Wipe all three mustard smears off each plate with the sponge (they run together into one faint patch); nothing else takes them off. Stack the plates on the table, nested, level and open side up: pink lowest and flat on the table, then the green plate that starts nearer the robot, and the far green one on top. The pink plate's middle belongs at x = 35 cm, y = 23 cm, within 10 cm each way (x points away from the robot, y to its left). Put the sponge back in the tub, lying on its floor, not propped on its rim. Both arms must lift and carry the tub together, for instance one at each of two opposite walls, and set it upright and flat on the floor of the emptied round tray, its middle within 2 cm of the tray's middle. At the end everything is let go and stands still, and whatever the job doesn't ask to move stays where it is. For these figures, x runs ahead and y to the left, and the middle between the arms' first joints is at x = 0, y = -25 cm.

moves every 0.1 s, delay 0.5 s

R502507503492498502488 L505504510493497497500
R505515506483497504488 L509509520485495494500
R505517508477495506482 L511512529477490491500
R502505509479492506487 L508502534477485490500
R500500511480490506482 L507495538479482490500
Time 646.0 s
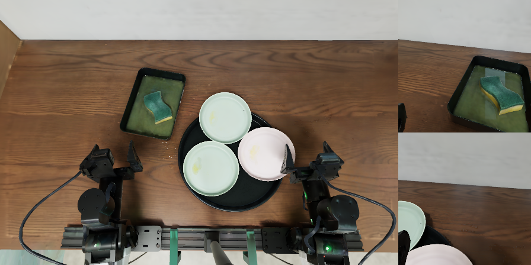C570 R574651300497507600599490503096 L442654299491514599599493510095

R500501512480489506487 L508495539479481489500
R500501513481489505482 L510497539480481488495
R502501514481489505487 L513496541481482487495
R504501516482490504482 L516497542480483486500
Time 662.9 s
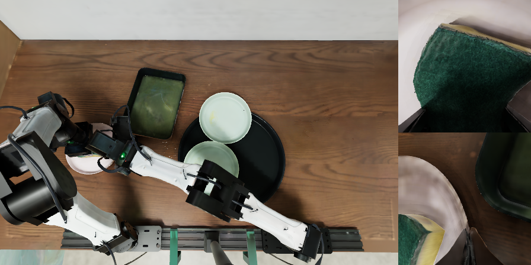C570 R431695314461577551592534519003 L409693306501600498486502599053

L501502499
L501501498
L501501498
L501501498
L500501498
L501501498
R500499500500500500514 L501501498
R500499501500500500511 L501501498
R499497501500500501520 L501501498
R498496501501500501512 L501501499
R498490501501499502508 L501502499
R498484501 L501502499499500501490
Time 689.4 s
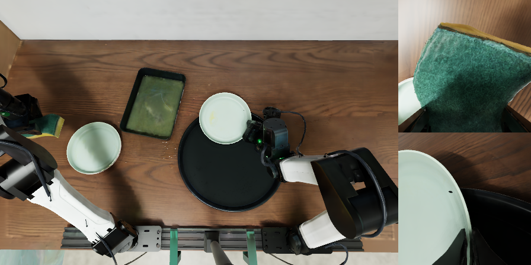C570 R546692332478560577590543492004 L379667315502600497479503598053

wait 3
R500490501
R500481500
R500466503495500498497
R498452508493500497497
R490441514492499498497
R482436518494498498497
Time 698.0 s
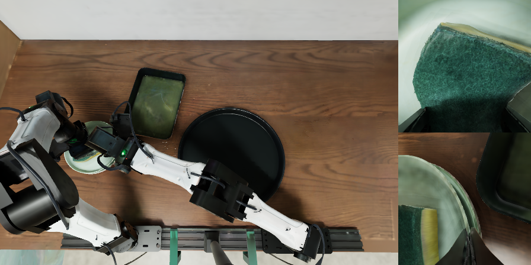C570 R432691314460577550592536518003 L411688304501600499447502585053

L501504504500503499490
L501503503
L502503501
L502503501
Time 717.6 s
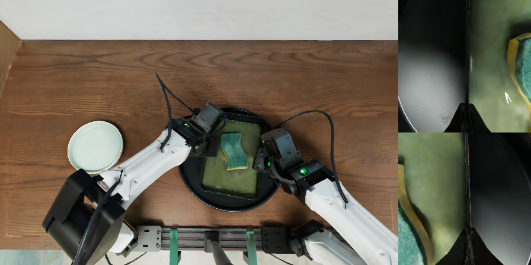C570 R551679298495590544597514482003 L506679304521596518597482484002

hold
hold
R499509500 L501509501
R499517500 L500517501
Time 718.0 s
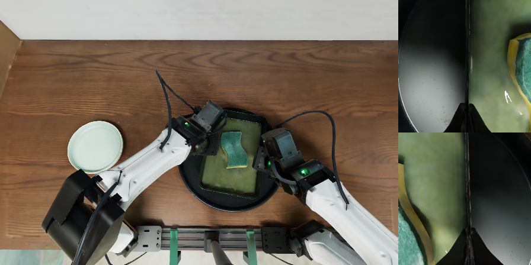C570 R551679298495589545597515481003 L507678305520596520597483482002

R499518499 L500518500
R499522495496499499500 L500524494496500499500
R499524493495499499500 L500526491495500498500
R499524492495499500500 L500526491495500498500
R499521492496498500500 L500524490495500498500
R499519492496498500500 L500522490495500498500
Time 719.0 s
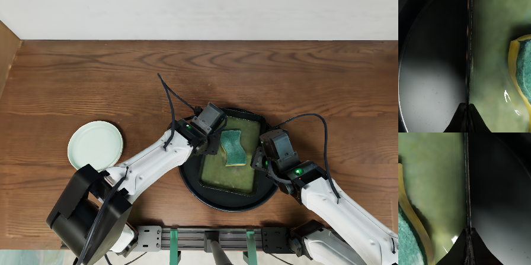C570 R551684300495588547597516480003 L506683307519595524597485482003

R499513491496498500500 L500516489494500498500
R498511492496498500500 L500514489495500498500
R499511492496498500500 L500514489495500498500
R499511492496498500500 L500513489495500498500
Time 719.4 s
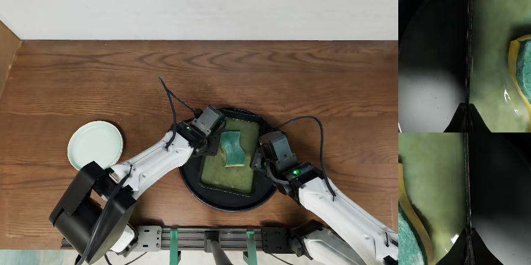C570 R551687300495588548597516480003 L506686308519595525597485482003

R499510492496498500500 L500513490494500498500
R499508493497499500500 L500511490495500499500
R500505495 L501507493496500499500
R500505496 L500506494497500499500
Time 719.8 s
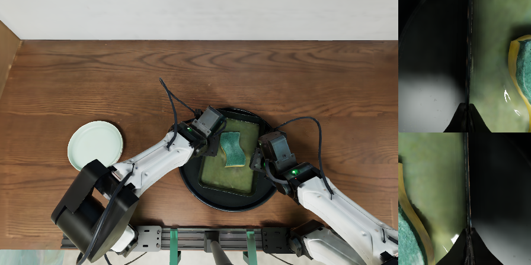C570 R551688300495588547597516480003 L507686307519595524597485482003

R499504497 L500505495497500499500
R499502498 L500503497
L500502498
hold
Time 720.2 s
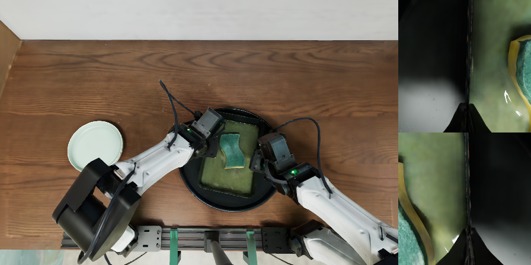C570 R551689299494589545597516480003 L506688306520595523597484483003

hold
R499500500500499499514 L499500499499500500514
L499500499499500500505
R502499501500500499496 L498501498
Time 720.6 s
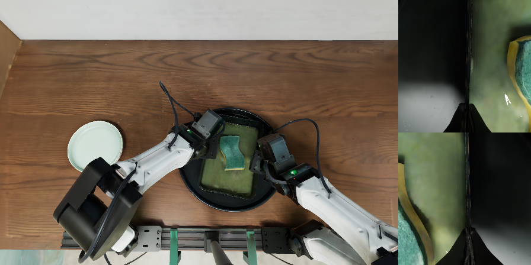C570 R551690298494590544597516480003 L506689305520596521597483483003

R506499503501502497492 L497501498500504502500
R504498503 L499501497500504502500
R504498504 L501501496500504502500
R504498504 L501501497500504502500
R504498504 L501501497500503501500
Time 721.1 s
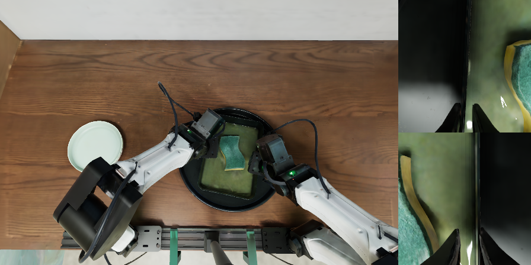C570 R550691297492590543597517482008 L506689306521595522597481487006

R504498504 L501501497
R503498504 L500500498
R503497503 L500500498
R502497503501500499508 L500499498500500500509
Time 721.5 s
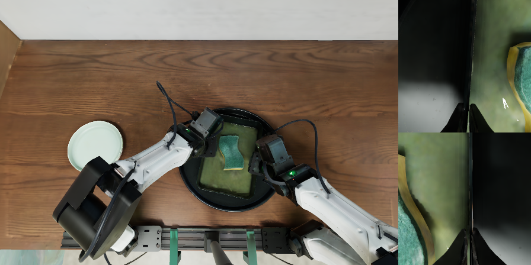C570 R550691297492590543597517482005 L506689306521595522597482486005

R501496503501500499508 L500499499500500500509
R501494503501500500518 L499497500500500500519
R501493503501500500515 L498495502500499500515
R500486502501500500511 L498487503501499500511
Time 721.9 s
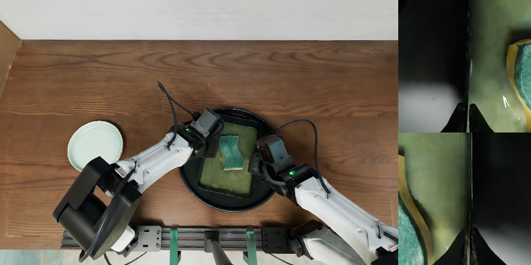C570 R550691297493590543597517481005 L506689306520596521597483484005

R500479502501500500505 L500479504501499499505
R499463504 L503461508503499498500
R499451505503500501500 L506443512505499496500
R498447507505500502500 L508435515507499495500
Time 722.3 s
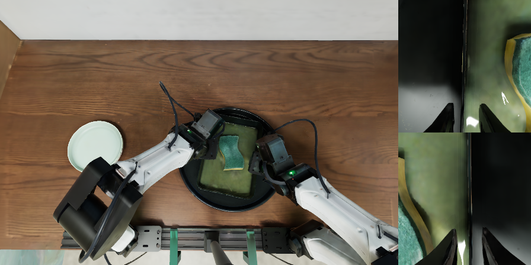C570 R550691297493590543597516481027 L506690304520596520597483483027

R498448507505500502500 L508437514508499494500
R499466505503500501500 L505457512506499495500
R499482504 L503473510505499496500
R501494501 L502484508504499497500
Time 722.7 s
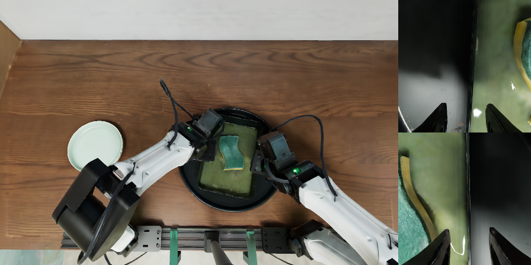C570 R551682296495592540597514481031 L504684302516598514598487484032

R502497500 L501487508504498498500
R501497500 L501487508504498498500
R501497500 L501486508504498497500
R501496500 L501488507504498498500
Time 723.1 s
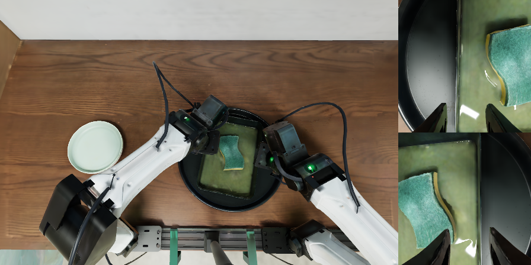C570 R550670298493590543597516481031 L506672304519597517597484483032

R501496501 L500491505503499498500
R500497501 L499495504
L499498502
hold
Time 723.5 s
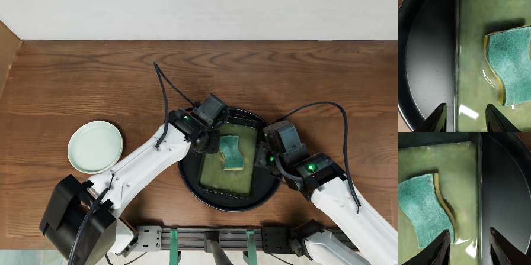C570 R550670298494590543597516481031 L506670304519596518597484483032

hold
hold
hold
hold
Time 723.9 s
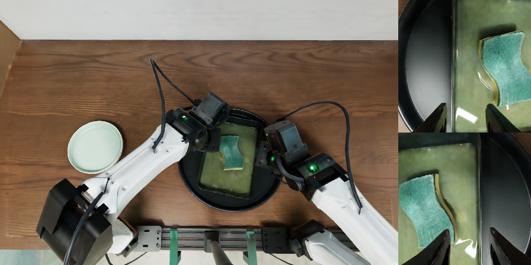C570 R550669298493590543597516481031 L507668305521596520597483483032

hold
hold
hold
hold
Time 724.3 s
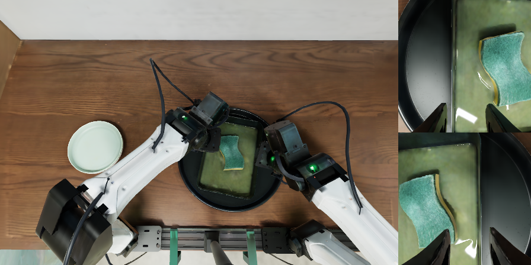C570 R550669298493590544597516481031 L507668305521596520597482483032

hold
hold
hold
hold
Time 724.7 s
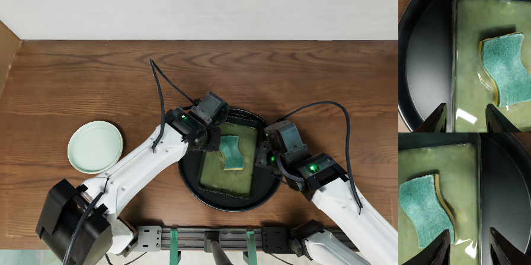C570 R550669298494590544597516481031 L507668305521596520597482483032

done
